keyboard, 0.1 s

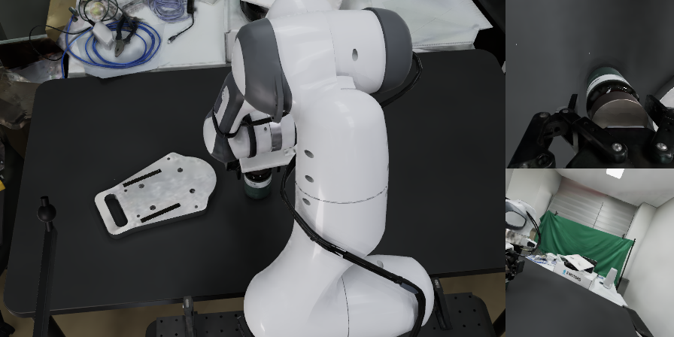R 13 1108 816, -1 100 1, -97 0 -24, 88. Camera 1179, 0 80 60, 100 0 0

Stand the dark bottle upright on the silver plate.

> x4
